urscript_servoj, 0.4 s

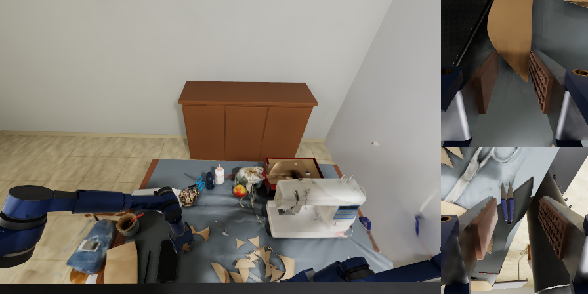R joints -67 52 -109 -155 -34 -8, 133 -205 113, -8 36 -93, -97 -24 0, 37. L joints 38 90 -45 109 -48 81, 336 166 23, -1 -1 -100, 63 -78 0, 27. Torso joints 421. Base. Camera 21 2 952, 73 0 -69, 0 -100 -1
servoj([-1.1655, 0.9096, -1.9075, -2.6982, -0.5986, -0.1436]) # right
rq_move(130) # right
servoj([0.6692, 1.5647, -0.7787, 1.8955, -0.8396, 1.4169]) # left
rq_move(164) # left
set_torso([0.421])
set_base([0.000, 0.000, 0.0000])

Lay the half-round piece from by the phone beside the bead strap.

servoj([0.6204, 1.4405, -1.0828, 1.9839, -0.9358, 1.0524]) # left
rq_move(180) # left
set_base([0.000, 0.000, 0.0002])
